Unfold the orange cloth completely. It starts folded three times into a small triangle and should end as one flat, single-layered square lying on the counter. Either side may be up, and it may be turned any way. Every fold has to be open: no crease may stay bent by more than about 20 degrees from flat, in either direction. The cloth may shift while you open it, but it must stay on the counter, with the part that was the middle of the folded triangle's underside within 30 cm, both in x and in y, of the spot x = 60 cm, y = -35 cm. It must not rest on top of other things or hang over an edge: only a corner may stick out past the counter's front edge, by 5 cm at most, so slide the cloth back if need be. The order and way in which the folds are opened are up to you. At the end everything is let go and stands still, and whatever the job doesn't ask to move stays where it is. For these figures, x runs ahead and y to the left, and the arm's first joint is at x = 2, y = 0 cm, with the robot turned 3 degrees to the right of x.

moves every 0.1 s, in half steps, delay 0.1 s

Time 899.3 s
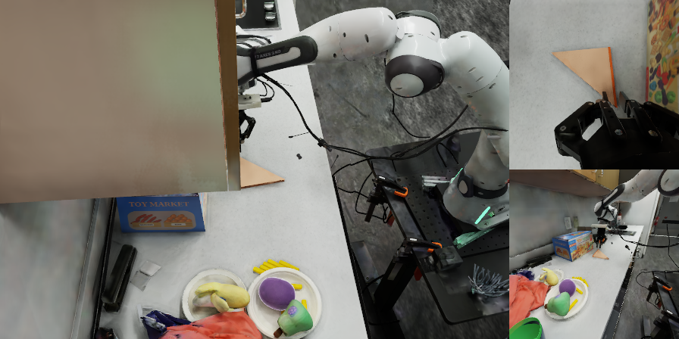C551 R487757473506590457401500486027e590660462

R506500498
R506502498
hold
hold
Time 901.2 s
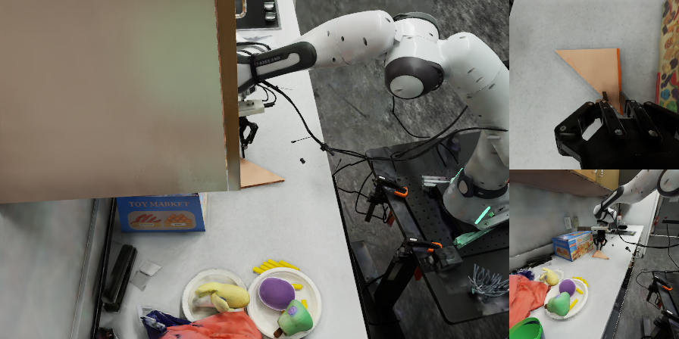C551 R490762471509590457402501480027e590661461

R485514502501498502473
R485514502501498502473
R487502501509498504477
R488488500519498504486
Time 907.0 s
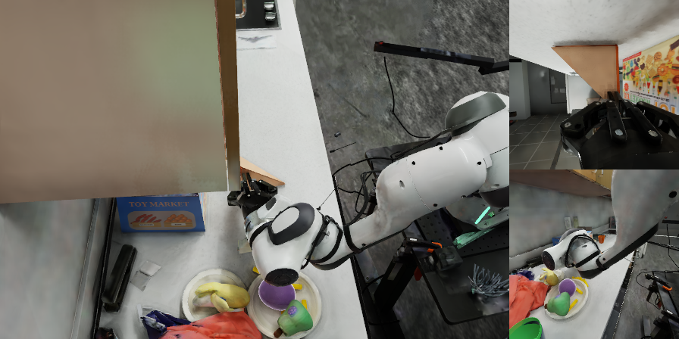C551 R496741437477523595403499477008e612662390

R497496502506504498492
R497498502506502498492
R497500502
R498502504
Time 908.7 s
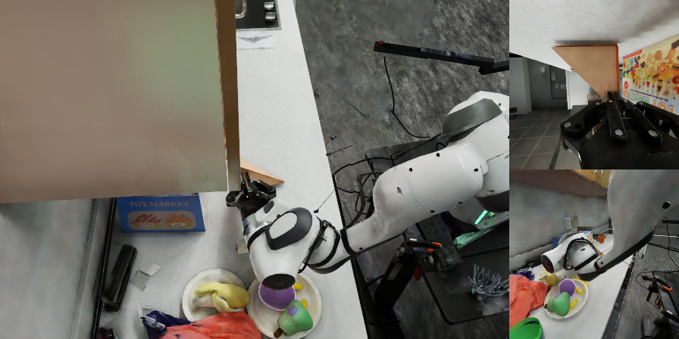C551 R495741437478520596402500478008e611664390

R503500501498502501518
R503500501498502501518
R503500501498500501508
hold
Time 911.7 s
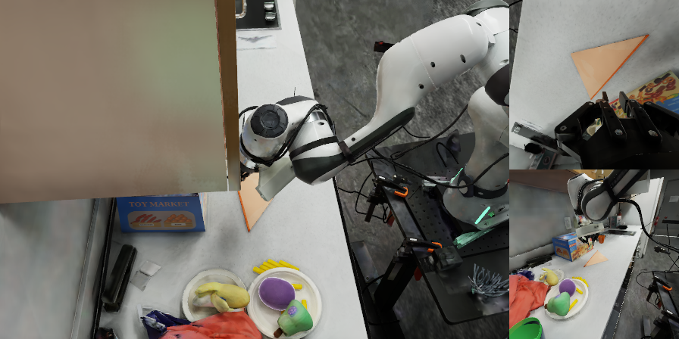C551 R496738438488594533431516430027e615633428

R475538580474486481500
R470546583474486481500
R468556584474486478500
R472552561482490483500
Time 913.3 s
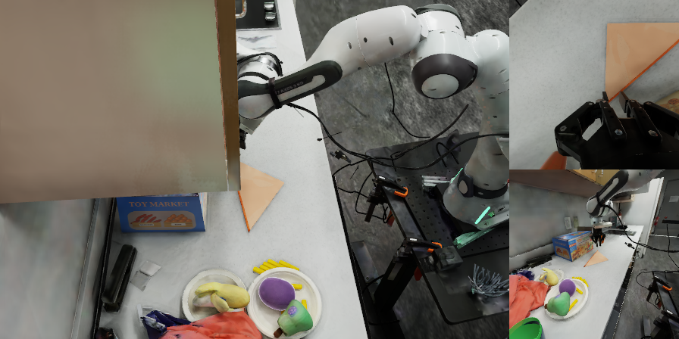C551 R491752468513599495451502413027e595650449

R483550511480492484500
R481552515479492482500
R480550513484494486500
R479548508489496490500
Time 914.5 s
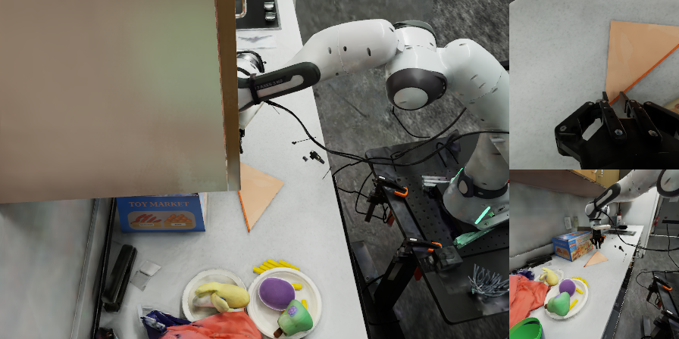C551 R489759470521596484454496411027e588662454

R499496503
R500492500
R503494498
R503498498
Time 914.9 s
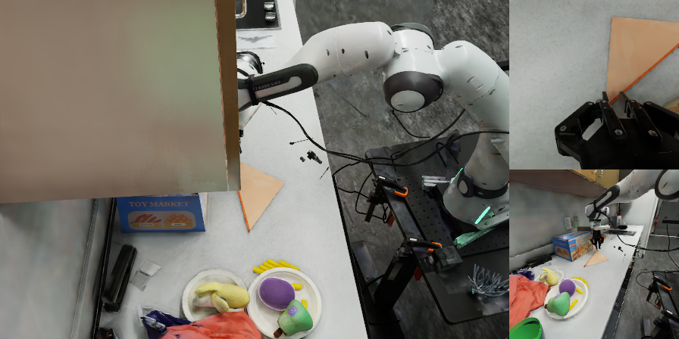C551 R488759470521596484454496411027e587664454

R505500497
R506500498
R506500498
R506500498
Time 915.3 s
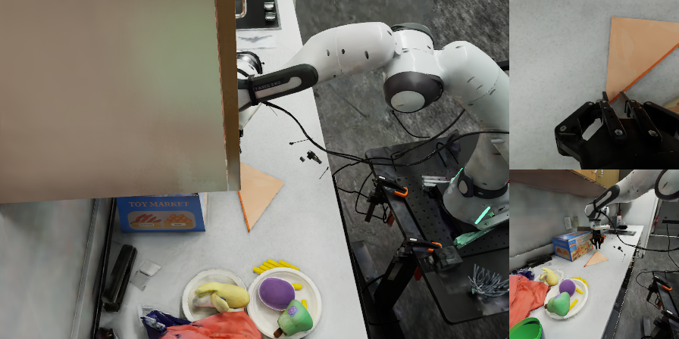C551 R488759470521597485455496411027e587664454

R506500498
R506500498
R502516499494500502500
R497532499485498507500
R494538502488498508500
R492540505491500508500
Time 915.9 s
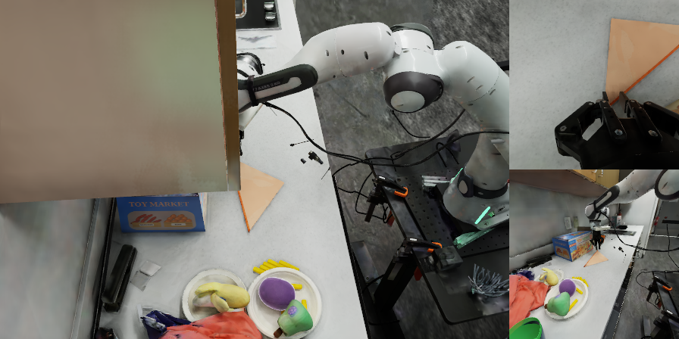C551 R489761470521596481455493411027e587664454

R489532505494500506500
R486526500496500505500
R485518498497500507500
R483514499497500507500
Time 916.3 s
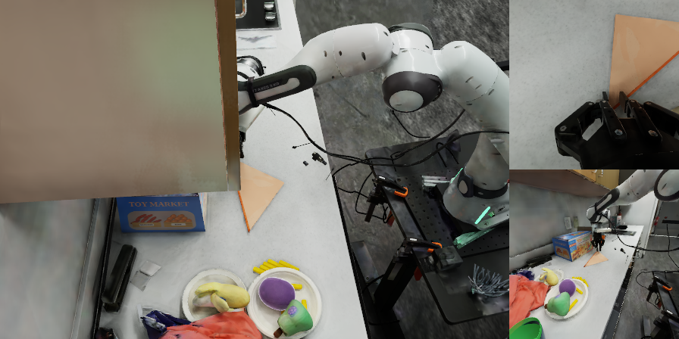C551 R490764470521596480455491411027e587664455

R483512499497500507500
R485510498499498506500
R485510498499498506474
R485510498499500506474
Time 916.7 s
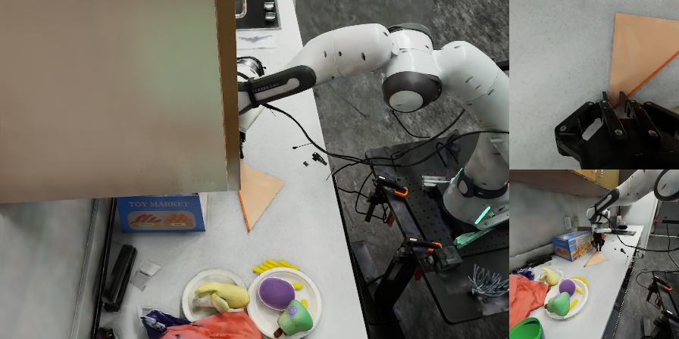C551 R490765470520596480455491411023e587664455

R483492504503504512477
R484474512510508520487
R490450514517512527492
R501432509523514533492
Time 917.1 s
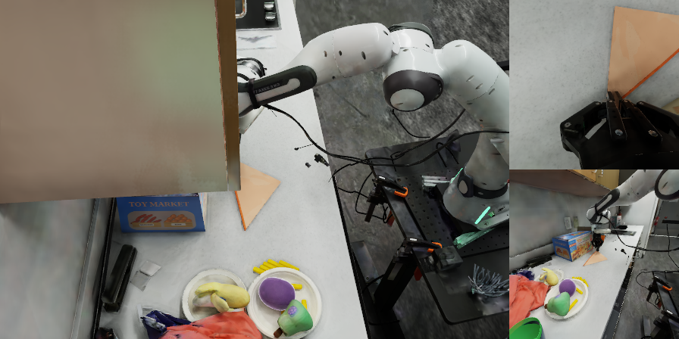C551 R484763472508598483454489412008e589660454

R516438499518512521492
R531454497514508510492
R533474500510506501492
R529488508509506499492
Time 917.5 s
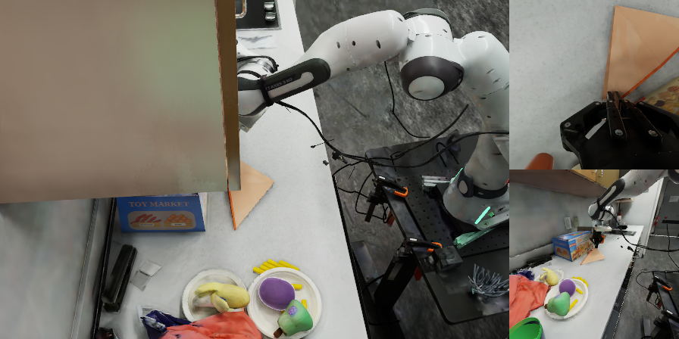C551 R484757470500599486453488413008e593652452

R522494512508504497492
R518492510508504497492
R512490504508504497492
R507490500
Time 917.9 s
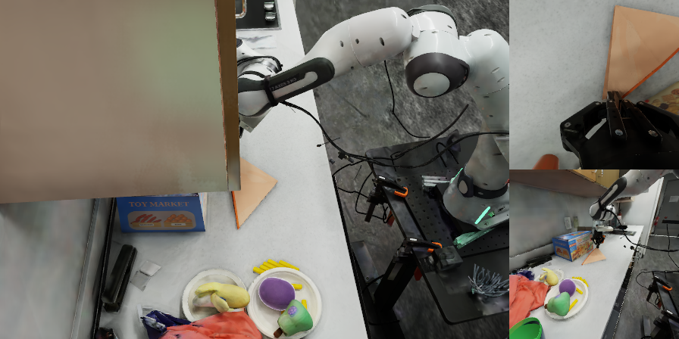C551 R486757472500599489451490413008e595650451

R502492499
hold
hold
R498504504
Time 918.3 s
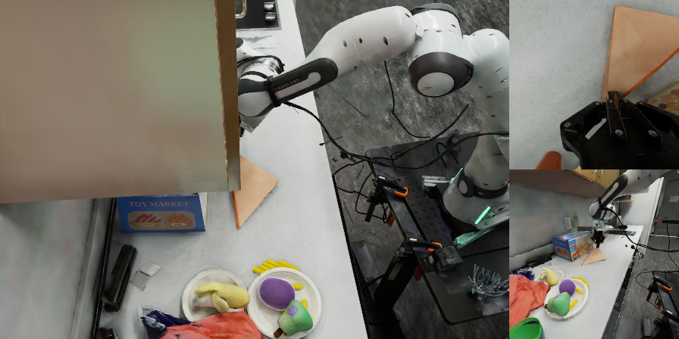C551 R487756471500600490450492414008e596649450

R498504501
hold
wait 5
R502482496509498513492
R507460493517498527492
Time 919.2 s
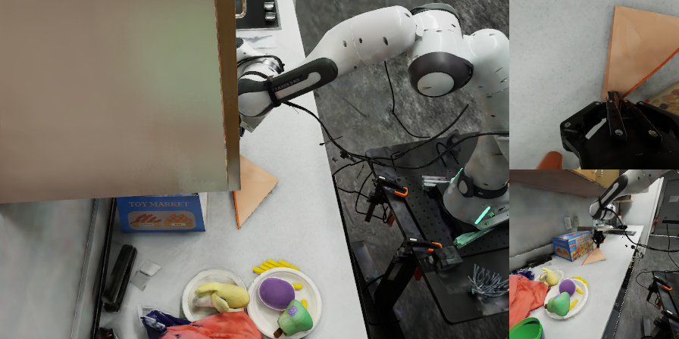C551 R486756472499600491450492414008e597647449

R523442483524498534492
R543424475526500538492
R559420469526500538492
R569422467528502539492
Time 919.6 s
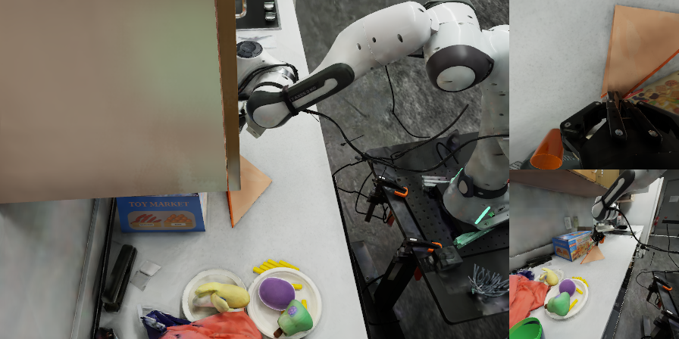C551 R485747470476597508453496412008e607638444

R575430469526502540492
R578436466525502539492
R579442464523500540492
R576448466521500536492
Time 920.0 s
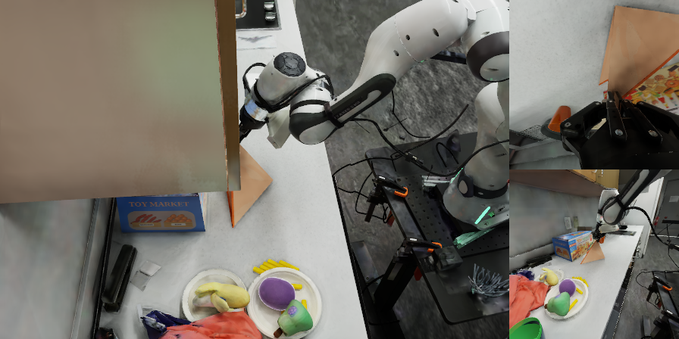C551 R490739467458588523453501411008e618629440

R563464469513500527492
R555470472508502523492
R542474480507502519492
R538470481510502522492
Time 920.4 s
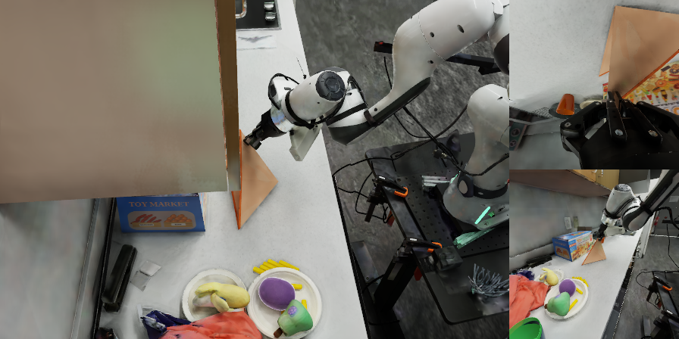C551 R498735462446579530454503411008e627625437

R531470485508502521492
R534468483512502523492
R527470487511502521492
R534464483516504528492
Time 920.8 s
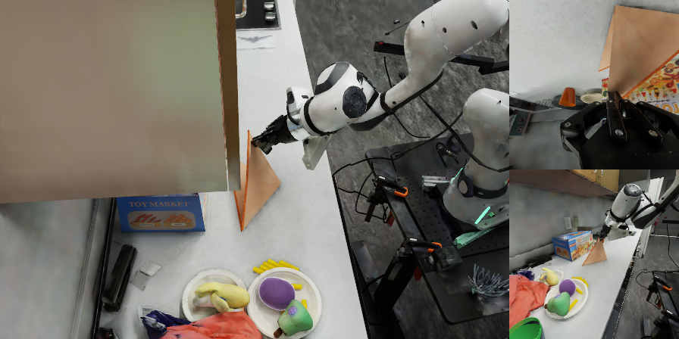C551 R503732459438570534455503411008e632623438

R542462476522504534492
R551458468526502540492
R558462461525502543492
R563464457525500546492
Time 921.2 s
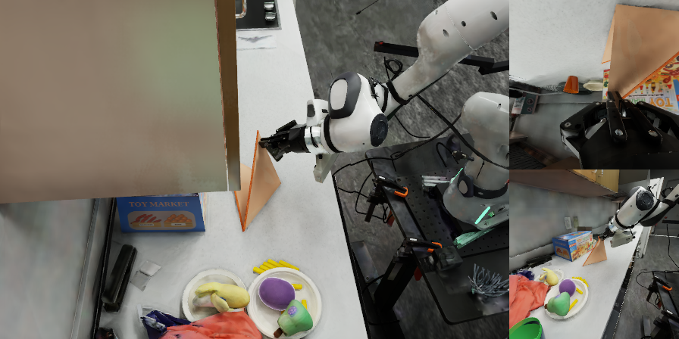C551 R509729455426550545452508413008e639620443

R566470455525498546492
R567476452526498545492
R565484453525498543492
R564490455528500544492
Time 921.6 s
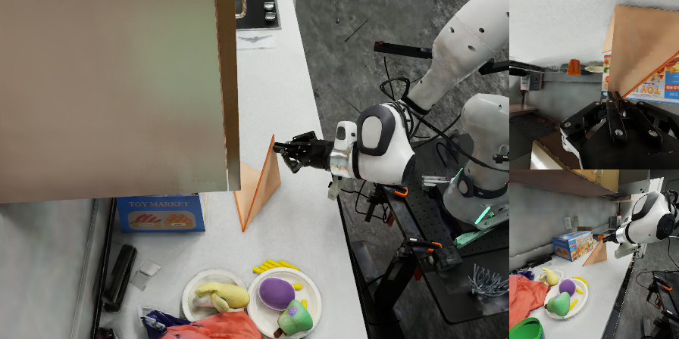C551 R519727448417526550451509414008e642619445

R553494464525500539492
R541498471524500534492
R522498486518502524492
R511496495512504516492
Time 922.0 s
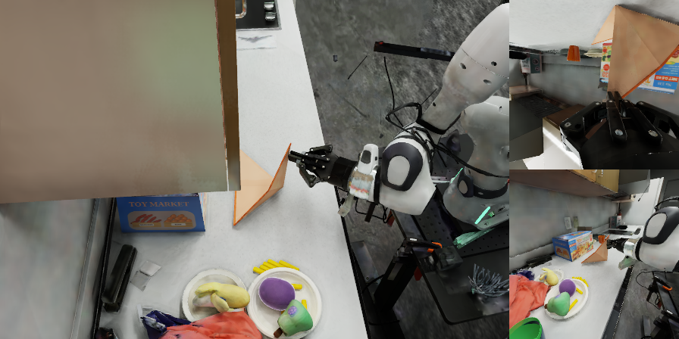C551 R526728443414509550451510413008e641620438

R504492502508506509519
R502492506506506506519
R501492509502506503518
R499488510502508503509
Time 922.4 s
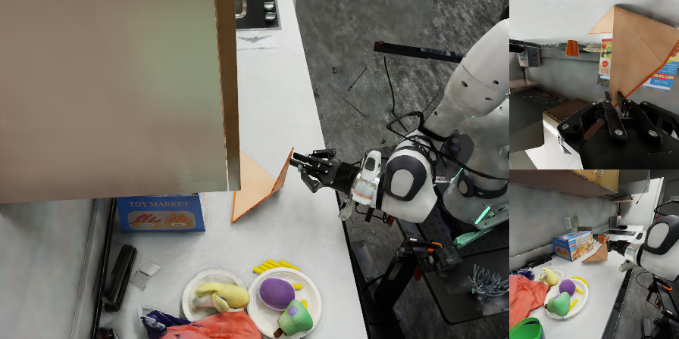C551 R526728442413506549452510413027e640621432

R499488510502508503500
R500488507504506502500
R497490502
R496492500
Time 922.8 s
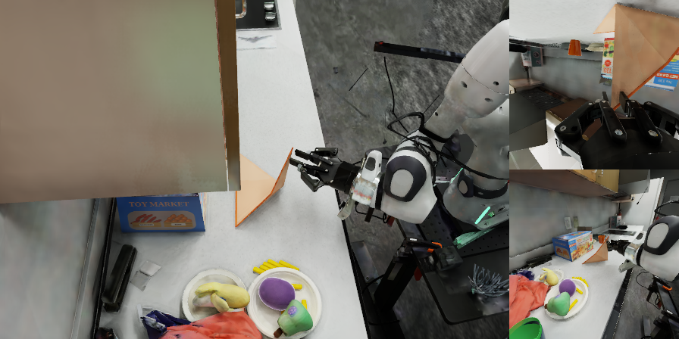C551 R527728443414505551449510414027e640621432

R494496499
R496496498
hold
R513504487492502488500
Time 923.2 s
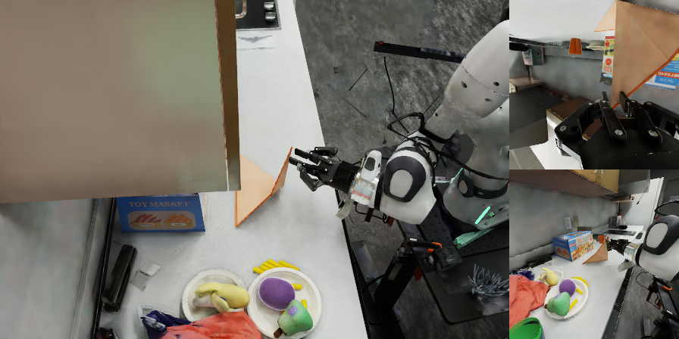C551 R526727443415504552449511415027e640621433

R530508476483502477500
R548514464474504467500
R561516458467502459500
R577522453464502459500
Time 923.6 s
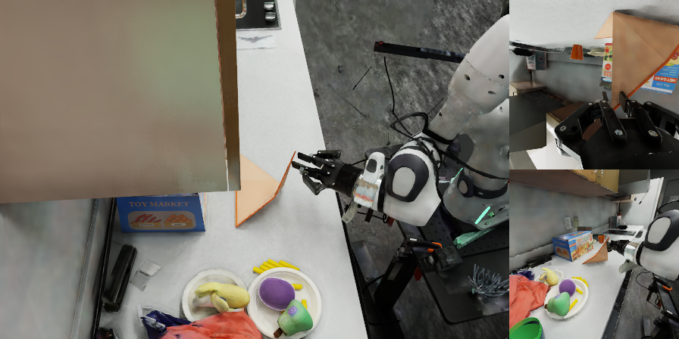C551 R530729439418516554447512416027e642620439

R589528450462502460500
R580526461470500467500
R580528458471498469500
R582532454470498467500
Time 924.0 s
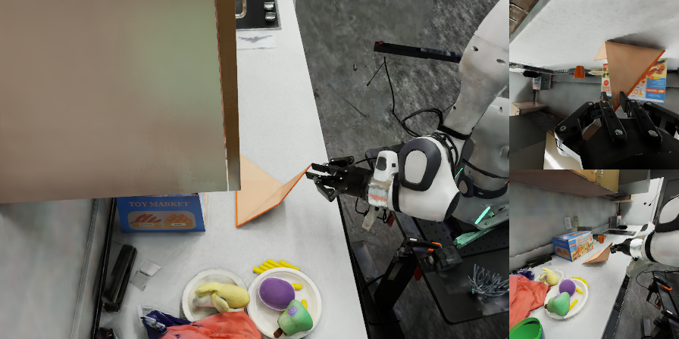C551 R539732433423537553446509416027e647619453

R566526462476498473500
R556520462473498472500
R547518463470500467500
R530510464466502462500e524514570
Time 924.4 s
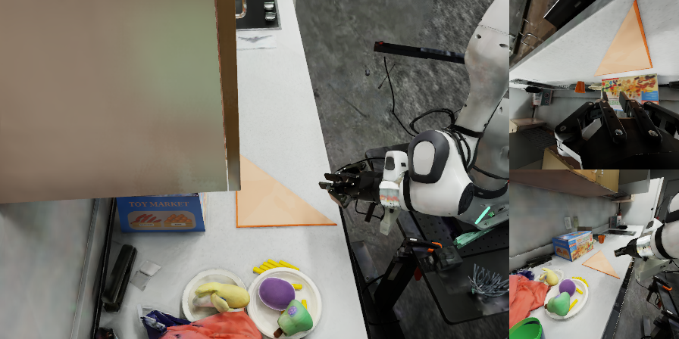C551 R548736426432556548446508416027e650620462

R507500467465502461500e519514564
R472488478464502462500
R448482488465502463500
R424482496465502463500
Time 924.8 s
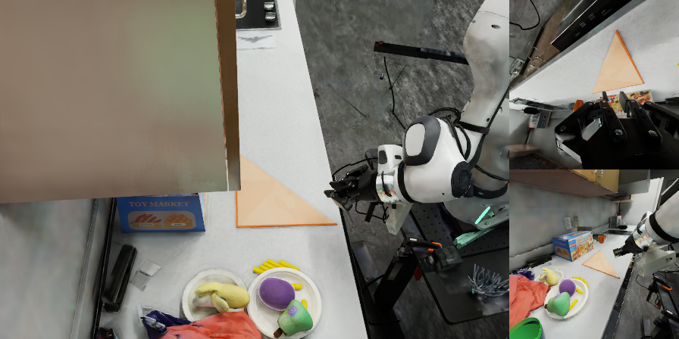C551 R547736422445573541446506416027e651621466

R410484501466502465500
R426488500475502476500
R418498498480502480500
R415508493482502479500e450488406
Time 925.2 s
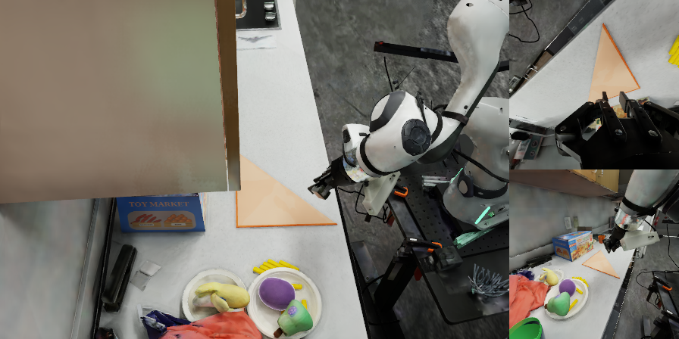C551 R537733423459587528445502416027e647621465

R416510495485502481500e452488391
R406514501489504483500
R422508505497504492500
R429508508501504494500
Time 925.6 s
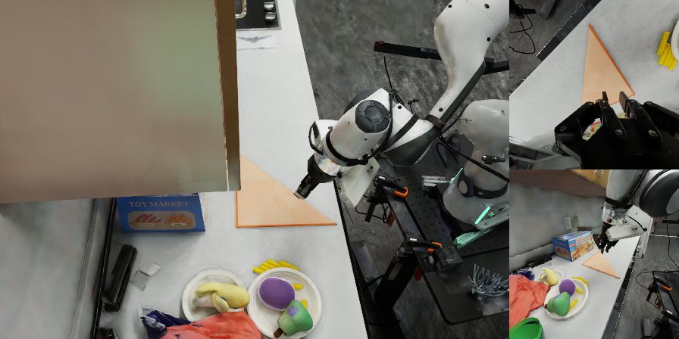C551 R528737420473595518445500417027e642620452

R432506508501502497500
R424510511498502494500
R409522518499504491500
R401540520499504487500
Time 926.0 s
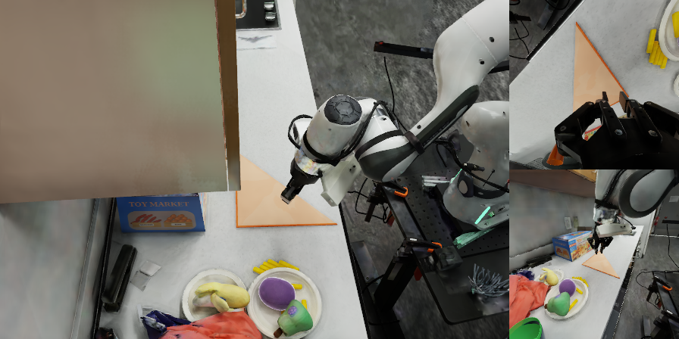C551 R520738417478597511445497417027e637622431

R404556524497506481500
R410566519493506474500
R414566515490506473500
R421558510490506473500
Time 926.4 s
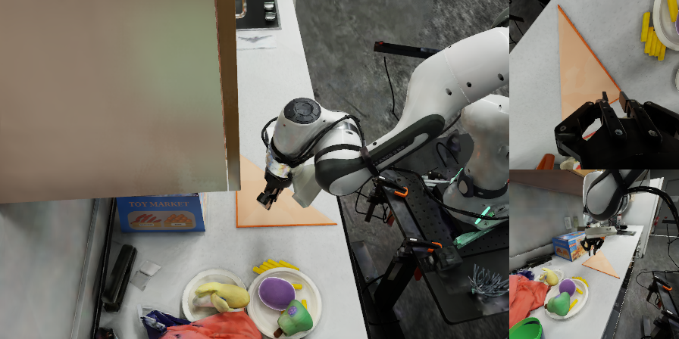C551 R509746417488599505444498418027e625631416

R439540513494504480500
R448536512493504481500
R457532511491506482500
R461528513491506482500
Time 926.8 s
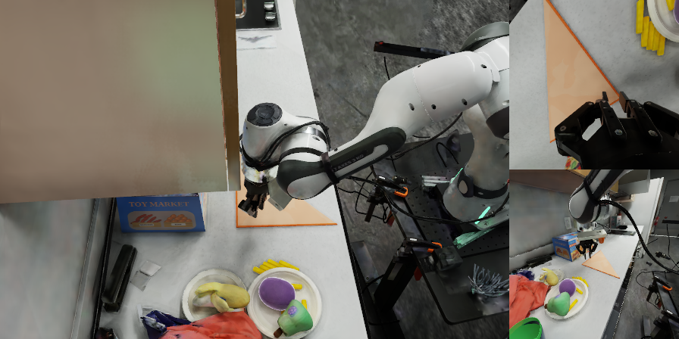C551 R502752415498600499443499418027e614640412

R462526519492506484500
R466522522493506485500
R474516522498506489500
R478516521497506488500
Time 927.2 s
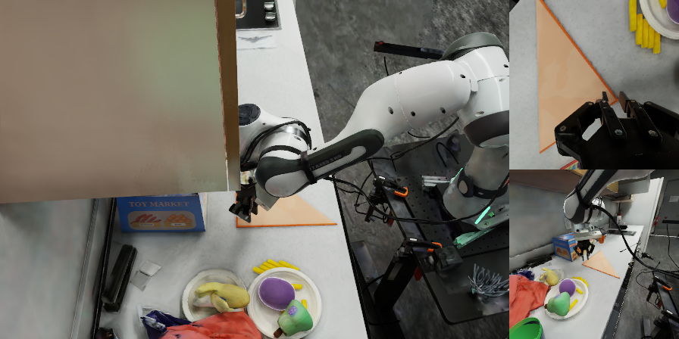C551 R499756414505600495443498418027e607646413

R481516522493506485500
R481518522491508482500
R480518527490508480500
R481516529492508484500
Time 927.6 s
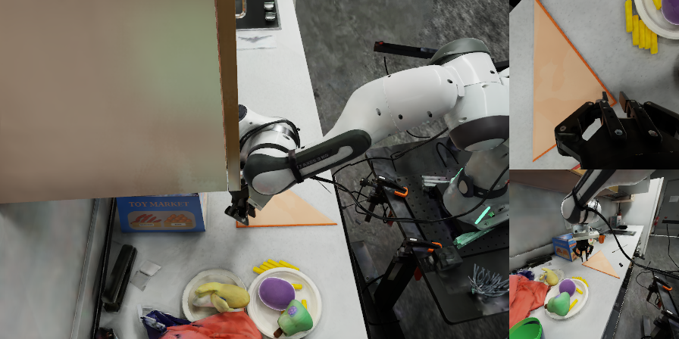C551 R498758413512599489442498418027e603650414

R482510528496506490500
R486506526500506493500
R489502524502506496500
R491502523502506496500
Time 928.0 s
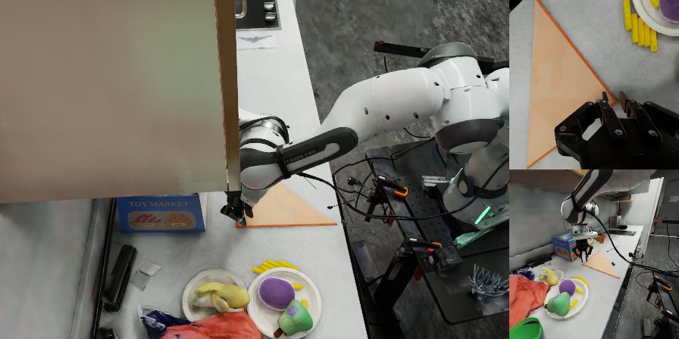C551 R497759414516598487442498418027e599653416

R495502525502506496500
R495502525502506496500
R496502519503506498500
R498500508
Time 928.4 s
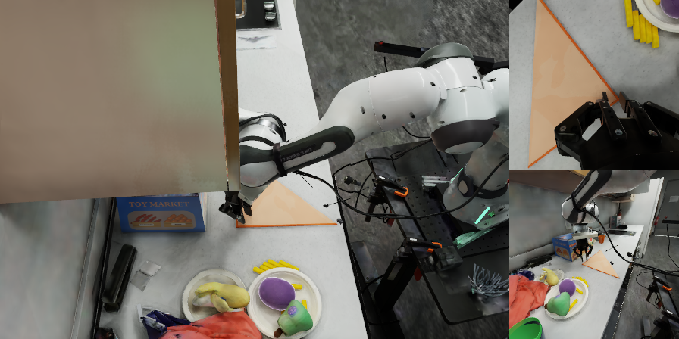C551 R496759417517598486441499419027e598654417

hold
hold
hold
R503500505
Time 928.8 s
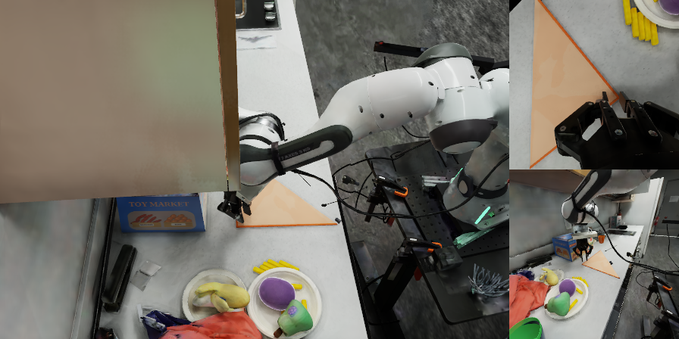C551 R495759416516598486440499420027e597654418

R503500505
R502500503
R503498501
R503498501
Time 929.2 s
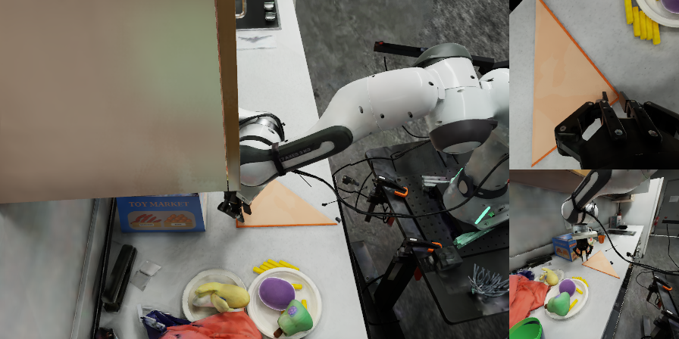C551 R496759417517598488440500420027e597654418

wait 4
R493506514500514500500
R485514524500526500500
R485524521498522501500
R487534513497514502500
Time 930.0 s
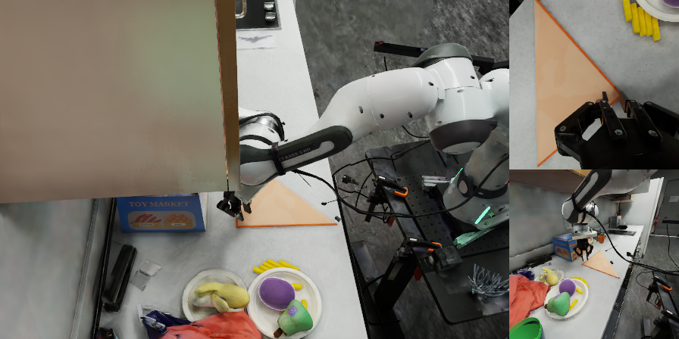C551 R495760419517598488434502425027e597655418

R486538504495508503500
R486538497495506503500
R486532493495506503500
R486526493493504504500
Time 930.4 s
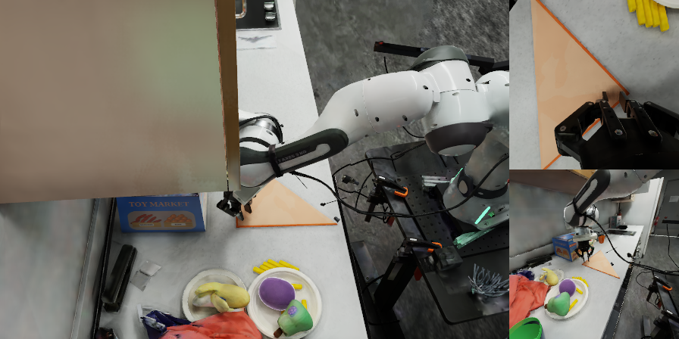C551 R496764421518598489433504426027e596656418

R483518492494504506500
R482514490493504507500
R484512489492504505500
R486512490492504505500
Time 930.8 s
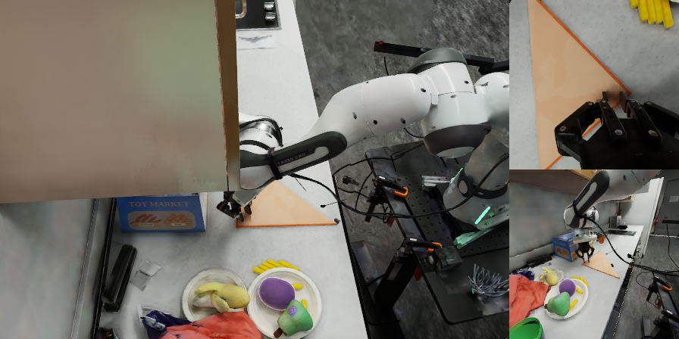C551 R495765421517598489432504426027e596657417

R486510490493502504473
R486510490493502504473
R482494490486498511477
R479476490480494517486
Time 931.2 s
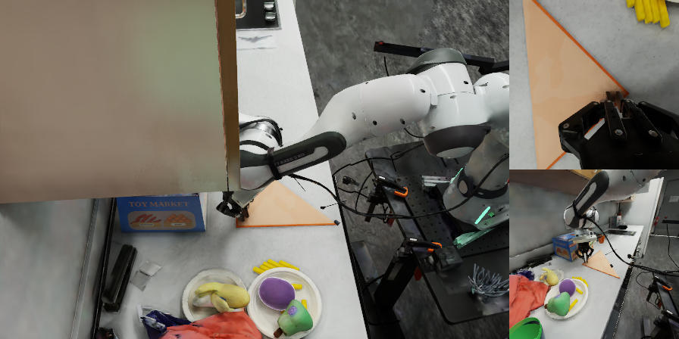C551 R494766420515598487431501427008e596657418

R483452492472488523492
R489434490465486527492
R502442492472488520492
R513456494481490512492
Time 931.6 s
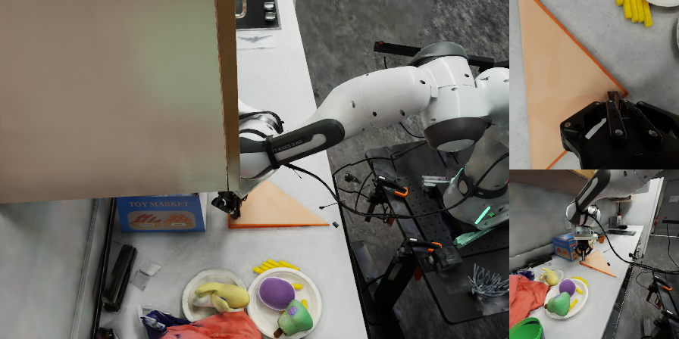C551 R489760419505597475435485426008e596654420

R519474493490492506492
R518488491493494504492
R518494491495496503492
R516494492495496503492
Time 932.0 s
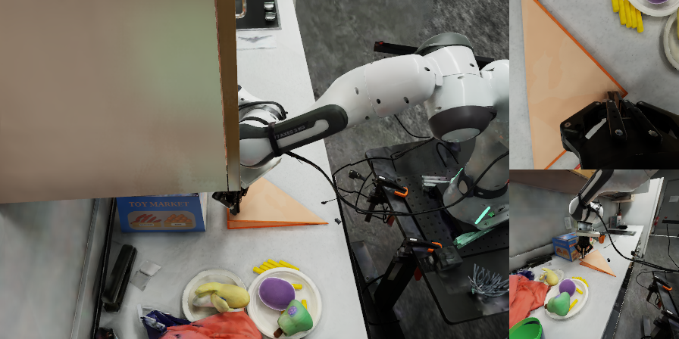C551 R489758419503596473436481425008e598651422

R514490496
R511490498
R506492498
R502496499
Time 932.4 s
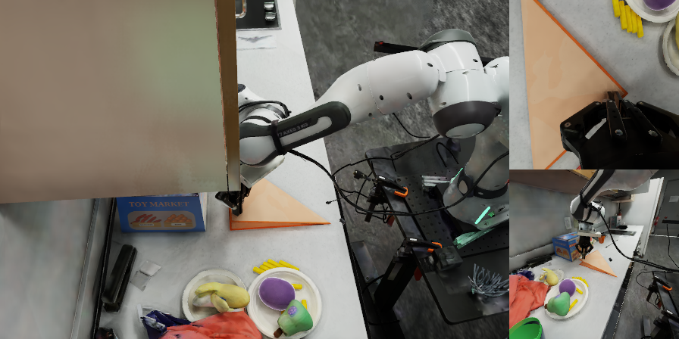C551 R491757418503596471437479425008e599649423

hold
R497504499
R497504499
R496504500
R497504502
R497504502
R497504502
R497504502
R497504502
R500480507489500509492
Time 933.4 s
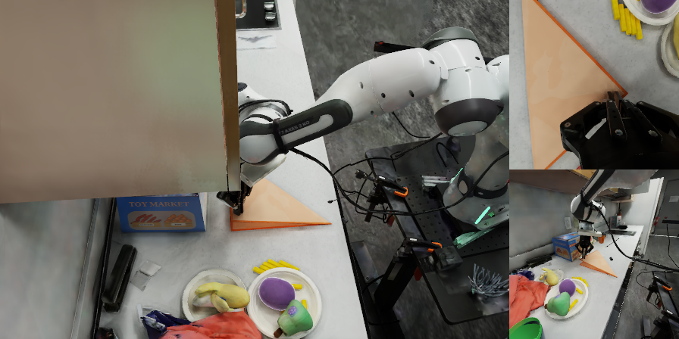C551 R491757418503595470437478425008e600648423

R506456513475500521492
R517436523464500530492
R532416532457500532492
R543410537454498536492
